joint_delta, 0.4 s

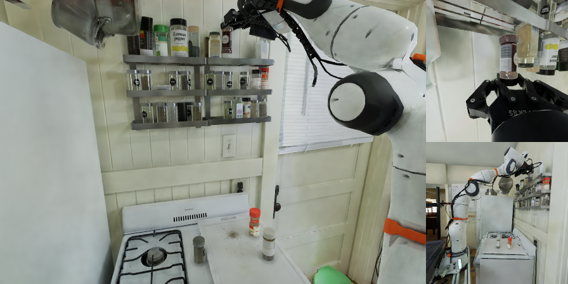R joints -1 7 -16 -57 33 138 -28, 691 -126 904, 98 6 -19, -6 100 0, 49. Camera -3 498 638, 77 -60 -23, -62 -79 0

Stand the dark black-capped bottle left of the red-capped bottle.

R519425508419441520530460
